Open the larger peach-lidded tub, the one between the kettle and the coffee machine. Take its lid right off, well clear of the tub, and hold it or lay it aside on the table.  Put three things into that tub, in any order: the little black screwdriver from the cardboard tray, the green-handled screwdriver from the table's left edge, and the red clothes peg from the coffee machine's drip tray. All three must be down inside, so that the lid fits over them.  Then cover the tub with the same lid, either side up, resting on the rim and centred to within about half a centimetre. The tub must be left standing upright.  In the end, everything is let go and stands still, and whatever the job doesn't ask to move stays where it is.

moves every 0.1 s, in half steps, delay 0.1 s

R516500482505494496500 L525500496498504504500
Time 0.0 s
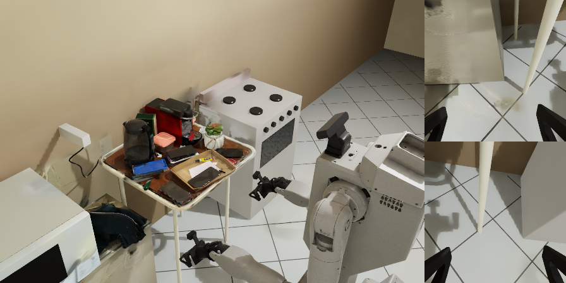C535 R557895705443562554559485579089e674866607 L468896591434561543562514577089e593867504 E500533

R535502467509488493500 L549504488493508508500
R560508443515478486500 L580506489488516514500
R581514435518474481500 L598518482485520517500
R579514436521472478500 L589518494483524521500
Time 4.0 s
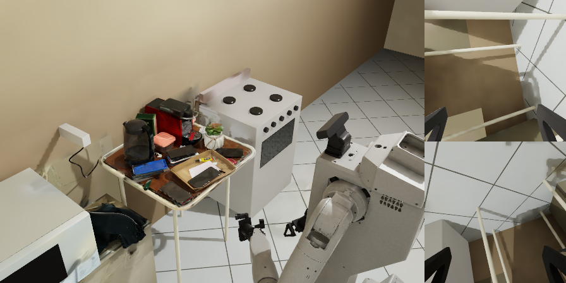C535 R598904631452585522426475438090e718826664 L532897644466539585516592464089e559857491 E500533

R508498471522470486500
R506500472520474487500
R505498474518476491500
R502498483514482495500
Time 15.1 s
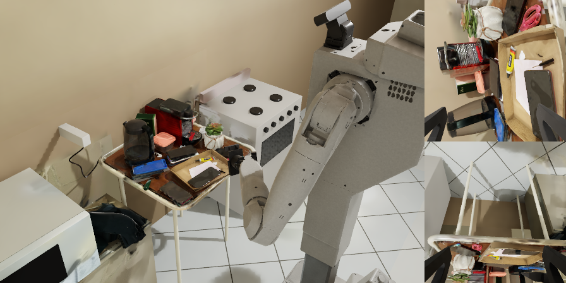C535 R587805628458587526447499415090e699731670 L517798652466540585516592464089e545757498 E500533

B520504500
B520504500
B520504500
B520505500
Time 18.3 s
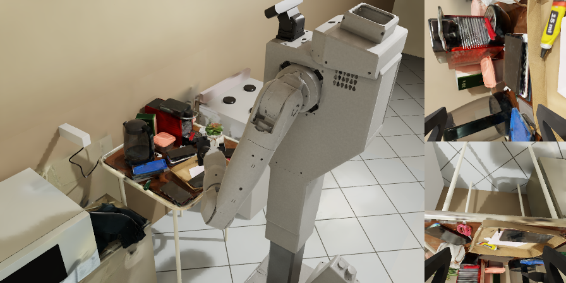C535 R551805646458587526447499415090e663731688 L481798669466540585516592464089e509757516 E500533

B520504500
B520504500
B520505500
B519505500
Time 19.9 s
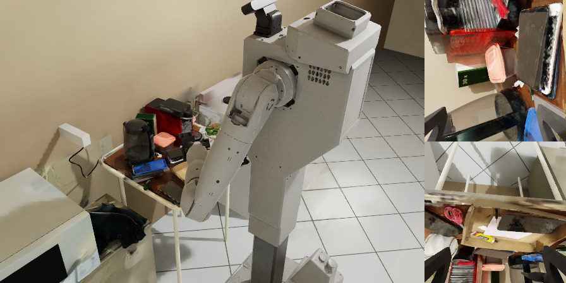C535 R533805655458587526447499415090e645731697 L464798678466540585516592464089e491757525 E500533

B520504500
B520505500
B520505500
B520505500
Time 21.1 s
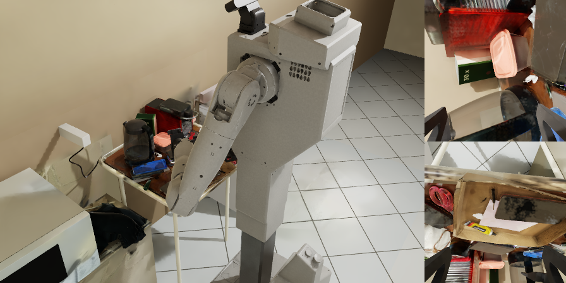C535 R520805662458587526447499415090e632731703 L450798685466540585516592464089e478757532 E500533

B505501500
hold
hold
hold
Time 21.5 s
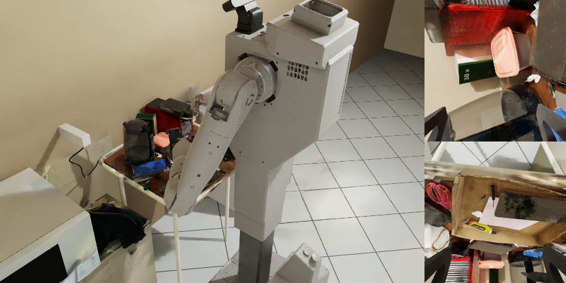C535 R519805662458587526447499415090e631731704 L449798686466540585516592464089e477757533 E499536

E441658
E441659
E470615
E499541
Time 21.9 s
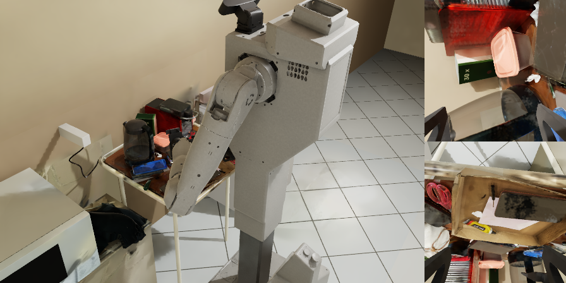C535 R519805662458587526447499415090e631731704 L449798686466540585516592464089e477757533 E488558

hold
hold
R499516504495498496477 L495518509500498500477
R498536509492498488477 L490538518500498500477
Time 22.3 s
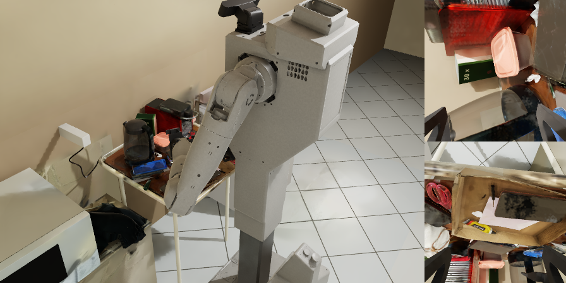C535 R519805662458587525447499415084e630731704 L449798686465539585516592464084e477758533 E488565

R498554514491498482460 L481564531500496500460
R489556519490496484469 L481570544502496501468
R488540511491496489467 L479560556500498500473
R492522509497498495486 L478544563501500498492
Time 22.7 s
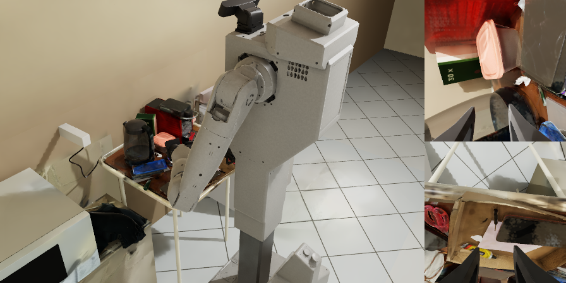C535 R519816664467593518449499414028e628733705 L444811690463540584516592464030e479760541 E488565

R495508503498500496495 L480518551
R496506499 L486502538
R497504500 L495496522
R497502503 L497502513
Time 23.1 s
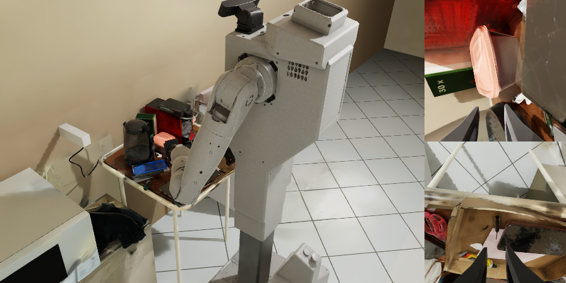C535 R519819665470594516449499414018e626734704 L442816699463539585516592465025e480761551 E488565

L498502509
L496500507
R497496500 L501494508
R497496500 L501492508
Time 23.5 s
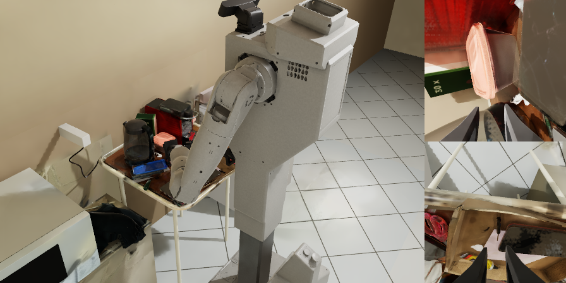C535 R519819665470594516449499414018e626734704 L441817700463539584516592464025e480761552 E488565

R497498500 L502494504
L502494504
L502494504
R500496500 L502494504
L500496503
L499496502
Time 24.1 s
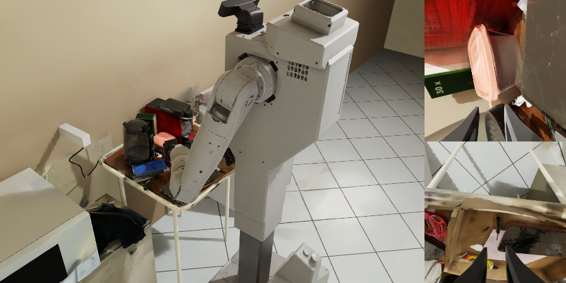C535 R518820665470594516449499414018e625734704 L441817700463539584516592465025e480761553 E488565

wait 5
R492518504498498499500 L494504510
R484538507 L489508522
R486532507 L490504521
R487524502 L494496519
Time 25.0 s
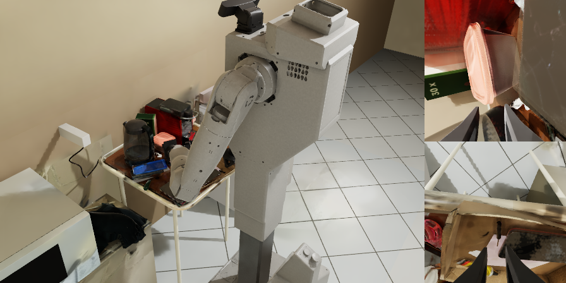C535 R516825667471594516449499414018e624736704 L439819703463539584516592464025e480761556 E488565

R487524500 L497498513
R489528504 L495502512
R490522502 L497502510
R493512499 L499498507
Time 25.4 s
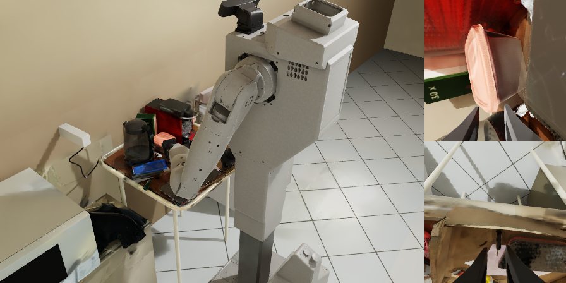C535 R514829668470594516449498414018e622738702 L438819705463539584516592464025e480761559 E488565

R496510499 L499498507
R496510499 L499498507
R497512500 L498500509
R496512502 L498498509
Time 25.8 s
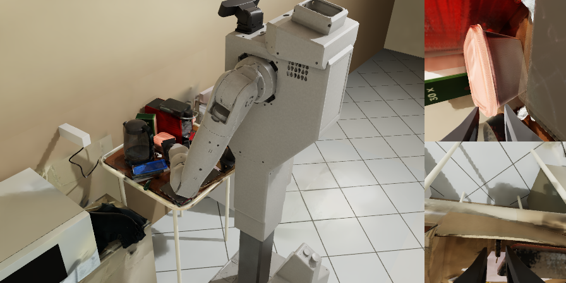C535 R513832668470594516449498414018e621739702 L438820706463539584516592464025e480761560 E488565

R497508500 L498498509
R497504500 L499496504
R497502497
R497502497500498500482
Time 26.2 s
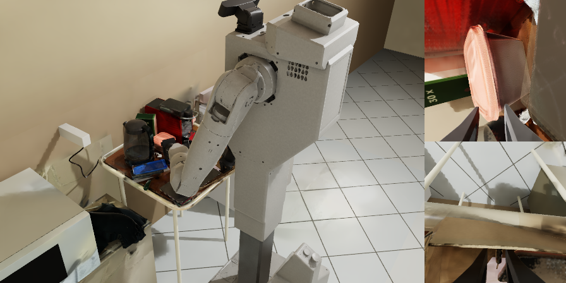C535 R513833668470594516450498414018e620740701 L437820707463539584516592464025e480761562 E488565

R500500497500498500482
R500498497500498500495
hold
hold
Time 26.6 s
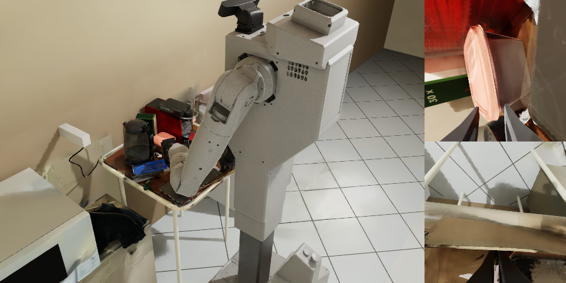C535 R512834668470594515450498413004e620740701 L437820707463539584516592464025e480761562 E488565

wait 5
R503482500 L501500496
R503466500 L502500491
R499452502 L501500493498498499475
R500450506 L500498497497498500475
R498466509 L498496499499500502488
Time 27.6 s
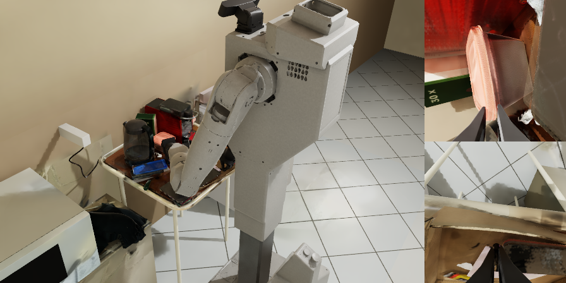C535 R513828666470594514451498413004e620739702 L438819707463538585516592465011e480761562 E488565

R498472506 L498492496503500503490
R500474506 L498490490507500504490
R502480504 L498482490506500502490
R499488507 L500484487
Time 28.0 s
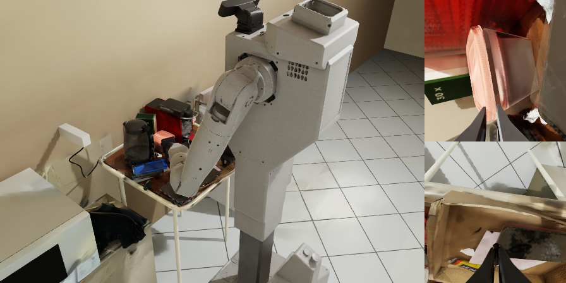C535 R512824666470594514451498413004e621737704 L437817707462535586514594468011e480761561 E488565

R500494506 L499480492
R500494506 L497482495
R499496504 L498486496
R500496503 L498486493
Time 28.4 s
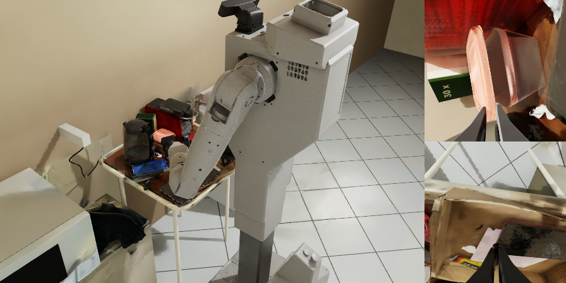C535 R513823667470594515451498413004e621737704 L438814706463535586514594468011e479761558 E488565

R499496502 L500486494
R499496502 L498486493
L497492495
R500496500 L498496496
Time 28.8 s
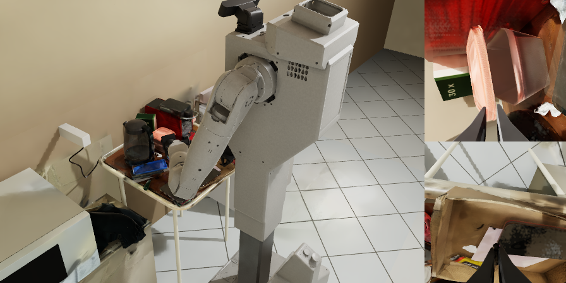C535 R513823667470594515451498413004e621737704 L438811706463535586514594469011e479760557 E488565

L498500496
L498500496
L498500496
L498500496
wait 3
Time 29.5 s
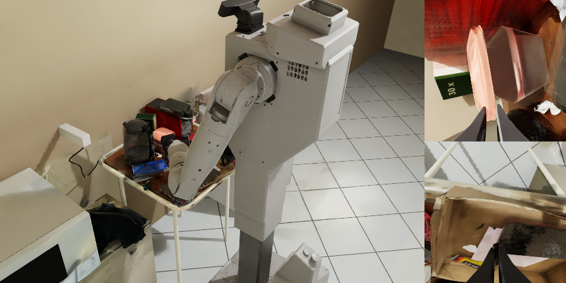C535 R513823667470594515451498413004e621737704 L437812706462535586514594468011e479760556 E488565

L500496500
L500496500
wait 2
L513484482
L526472467
L542460438502498501490
L549458418
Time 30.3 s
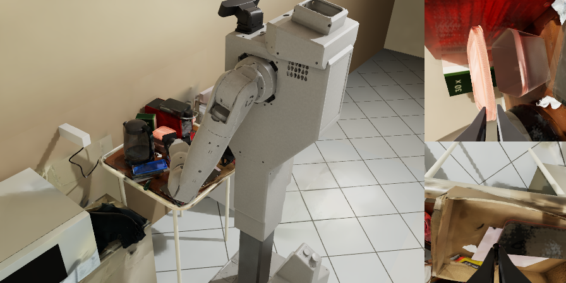C535 R513823667470594515451498413004e621737704 L440807702462534586515594469011e479760551 E488565

L548462399498494499490
L540470387497490497490
R480494512500506500497 L534472382498488499490
R459492523498512499497 L534474382497490500490
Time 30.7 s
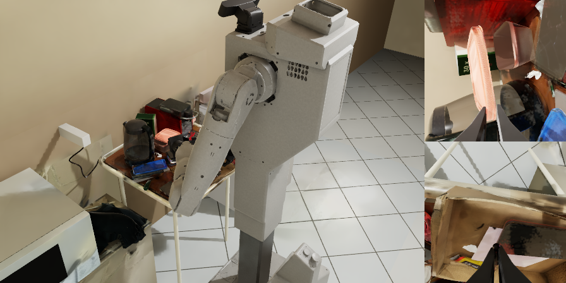C535 R513823668470594515450498413004e621737704 L448799683457535583517594470011e481759531 E488565

R430488543497520497497 L520480381497488500490
R410484547496522499497 L506482379497486497490
R399484551497524500497 L483484381497486497490
R401484549496526499497 L472486382498486499490
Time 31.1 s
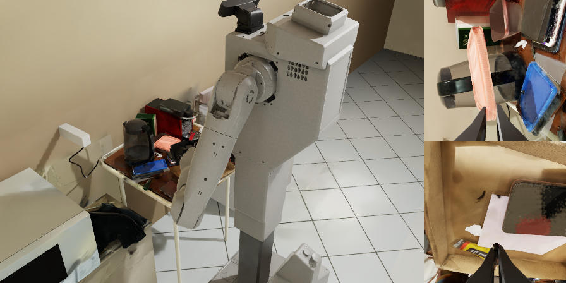C535 R501822677475595517439498421004e612741703 L450795660450536578521593470011e484753511 E488565

R399486548494526498497 L455492386497486500490
R398484550494526498497 L448498391496486499490
R396482551496526499497 L440502397496486499490
R396482551496526499497 L434498402497486500490e506454440
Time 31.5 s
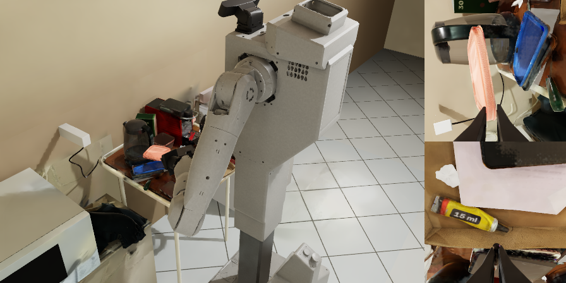C535 R480819690482597519423498436004e594748700 L438793636441538571525593472011e484743494 E488565

R398484550496528499497 L434500402498486499490e508454444
R398484550496528499497 L440504404497488497490
R398482550496526499497 L442508404495488496490
R396480548494526498497 L437502404497488497490
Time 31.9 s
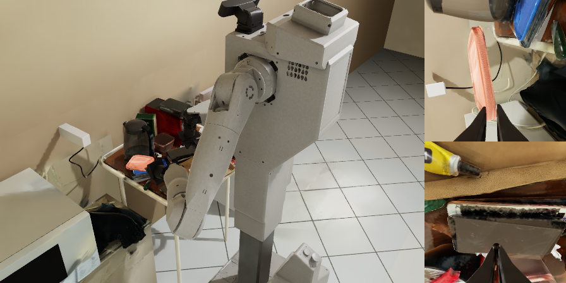C535 R464818700487597519413499450004e578750697 L425793620434539565528592474010e484735485 E488565

R395480550494528498497 L430498404497488500490
R394480551496528499497 L435502403497488500490
R403480544496524499497 L441506408497488497490
R412480538496522499497 L448508416497490497490
